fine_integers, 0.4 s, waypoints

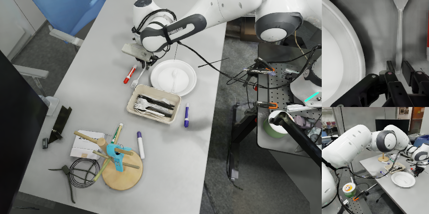R 762 -2 16, 2 10 -99, 97 -25 -1, 21. Camera 536 660 893, 10 -45 -89, -98 -21 -1
76221,-199,1648,-24255,-18792,-1187,2118

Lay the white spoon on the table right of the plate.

75850,-221,4854,-24279,-18830,-1122,2132
